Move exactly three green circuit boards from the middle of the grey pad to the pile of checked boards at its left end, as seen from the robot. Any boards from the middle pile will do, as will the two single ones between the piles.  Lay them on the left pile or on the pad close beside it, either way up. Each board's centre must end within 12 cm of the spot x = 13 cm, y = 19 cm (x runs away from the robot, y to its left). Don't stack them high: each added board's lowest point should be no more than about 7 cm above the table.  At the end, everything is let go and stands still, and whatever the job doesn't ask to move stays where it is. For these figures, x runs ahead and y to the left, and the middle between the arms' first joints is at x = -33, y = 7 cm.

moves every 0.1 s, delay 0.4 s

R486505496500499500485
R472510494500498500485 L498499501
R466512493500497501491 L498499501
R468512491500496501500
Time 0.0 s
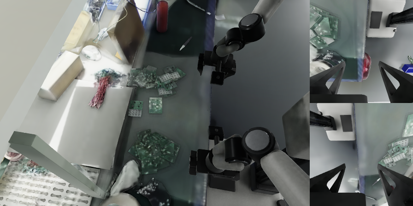C560 R557676386501600501402501519088e617588430 L542677294503600498599497486089e584588233

R468514491500497501500
R467512491500497501500
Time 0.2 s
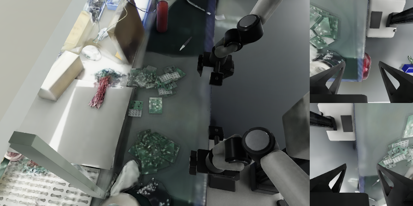C560 R554677385502600501402502518078e615589430 L542677294503600498599497486089e584588233

R468512490500497500500e474513487
R466513490500497500500
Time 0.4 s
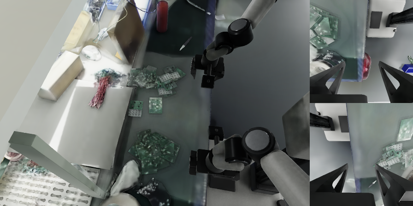C560 R548679384502600501401502516073e610593428 L542677294503600498599497486089e584588233

R467511491500497501500
R466509490500497502500
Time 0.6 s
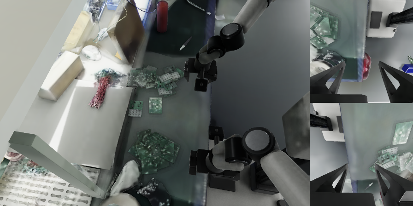C560 R541682382501600500401501514073e605597426 L542677294503600498599497486089e584588233

R466511491500497501500
R469513491500497500500
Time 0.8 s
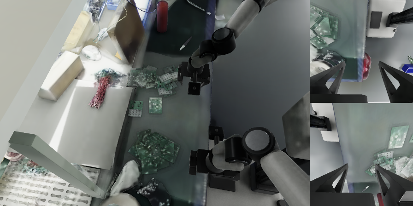C560 R536685381502600500401502512073e600600424 L542677294503600498599497486089e584588233

R469513490500497500500
R468512491500497501500
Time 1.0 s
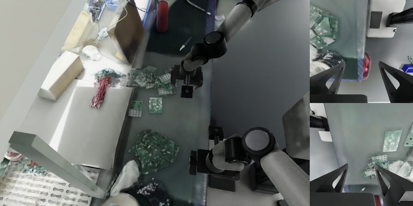C560 R529687379501600500401501510073e596602421 L542677294503600498599497486089e584588233

R470511491500497501500
R482508494
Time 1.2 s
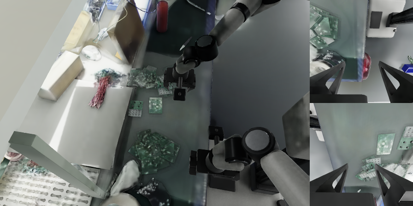C560 R522689377501600500400501508073e591605418 L542677294503600498599497486089e584588233

R486507495
R485506497501499500500
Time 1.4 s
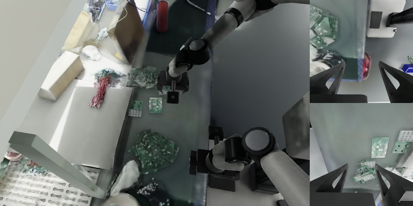C560 R516692376501600499400501506073e588608414 L542677294503600498599497486089e584588233

R484506497
R487504496500498500500
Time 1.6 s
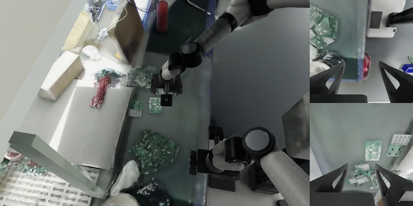C560 R511693374501600499400501505073e584610411 L542677294503600498599497486089e584588233

R490504498
R492503500
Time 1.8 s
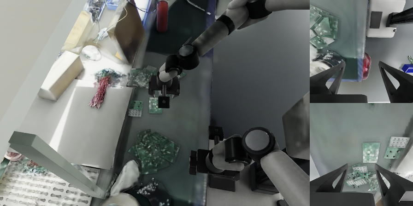C560 R508695373501600499400501504073e583611409 L542677294503600498599497486089e584588233

R493503501
R493503500
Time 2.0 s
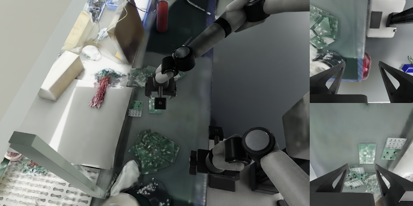C560 R505696372501600499400501503073e581612406 L542677294503600498599497486089e584588233

R494503500501499501500
R495503500
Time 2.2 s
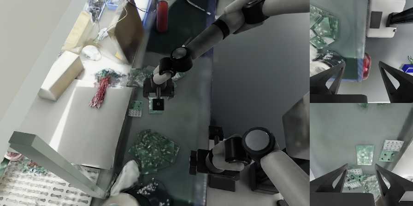C560 R503696372501600499400501502073e580613405 L542677294503600498599497486089e584588233

R494502501
R495501502
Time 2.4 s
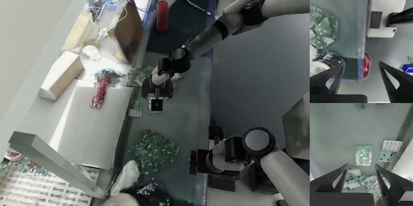C560 R502697372501600499400501502073e579613404 L542677294503600498599497486089e584588233

R497501502
R498501502
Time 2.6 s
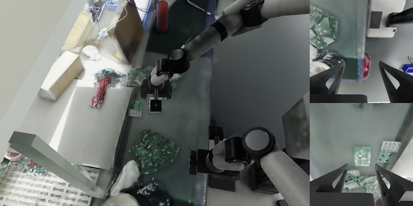C560 R501697371501600499400501501073e579614403 L542677294503600498599497486089e584588233

R499501503
R499500503
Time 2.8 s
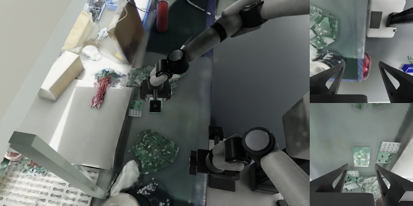C560 R501697371501600499400501501073e578614402 L542677294503600498599497486089e584588233

R499500503
R499500503
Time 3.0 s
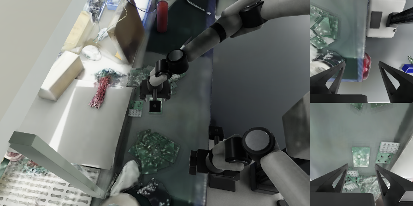C560 R500698371501600499400501501073e578614402 L542677294503600498599497486089e584588233

R499500502
R499501502
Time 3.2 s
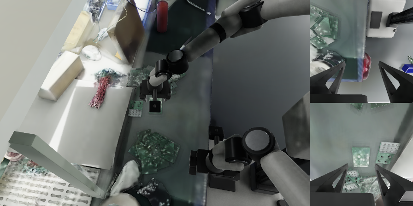C560 R500698371501600499400501501073e578614402 L542677294503600498599497486089e584588233

hold
hold
